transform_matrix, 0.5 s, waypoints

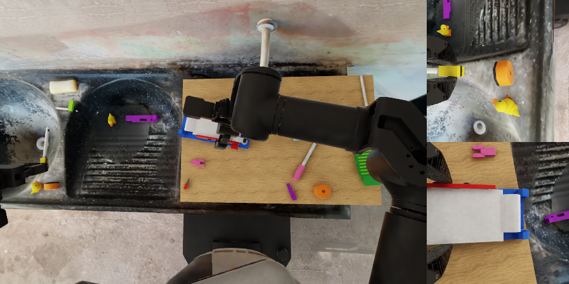R 426 46 74, 4 25 -97, 98 -18 0, 88. L 302 638 78, 25 1 -97, 0 100 1, 17. Camera 281 -5 890, 12 9 -99, 1 -100 -9
right matrix: 0.180 0.983 0.044 0.426 0.951 -0.185 0.247 0.046 0.251 -0.002 -0.968 0.074; gripper: 0.088
left matrix: -0.969 0.004 0.245 0.302 0.006 1.000 0.006 0.638 -0.245 0.007 -0.969 0.078; gripper: 0.017

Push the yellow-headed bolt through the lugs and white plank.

right matrix: 0.181 0.982 0.046 0.428 0.950 -0.187 0.250 0.050 0.254 -0.001 -0.967 0.070; gripper: 0.047
left matrix: -0.969 0.000 0.245 0.301 0.001 1.000 0.007 0.638 -0.245 0.007 -0.969 0.078; gripper: 0.000
